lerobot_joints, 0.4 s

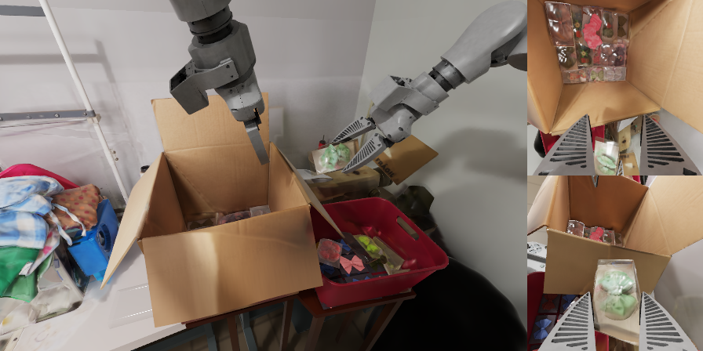R joints 91 -72 -134 -102 42 -4 64, 547 -193 405, 25 55 -80, 91 15 39, 80. L joints -104 36 120 -115 78 -58 17, 495 25 464, 43 -25 -87, 90 24 37, 86. Base. Camera 48 28 662, 84 -3 -53, -3 -100 1
{"right_j1.pos": 90.8, "right_j2.pos": -72.0, "right_j3.pos": -134.0, "right_j4.pos": -102.4, "right_j5.pos": 41.9, "right_j6.pos": -3.6, "right_j7.pos": 64.5, "right_grip.pos": 67, "left_j1.pos": -103.9, "left_j2.pos": 35.6, "left_j3.pos": 119.9, "left_j4.pos": -115.3, "left_j5.pos": 78.2, "left_j6.pos": -58.3, "left_j7.pos": 17.0, "left_grip.pos": 72, "forward.pos": 0.0, "left.pos": 0.0, "turn_left.pos": 0.0}

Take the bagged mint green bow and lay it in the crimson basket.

{"right_j1.pos": 83.4, "right_j2.pos": -76.2, "right_j3.pos": -137.6, "right_j4.pos": -93.0, "right_j5.pos": 37.8, "right_j6.pos": 8.5, "right_j7.pos": 66.1, "right_grip.pos": 63, "left_j1.pos": -107.1, "left_j2.pos": 40.5, "left_j3.pos": 122.6, "left_j4.pos": -117.9, "left_j5.pos": 83.3, "left_j6.pos": -61.7, "left_j7.pos": 22.4, "left_grip.pos": 73, "forward.pos": 0.0, "left.pos": 0.0, "turn_left.pos": 0.0}
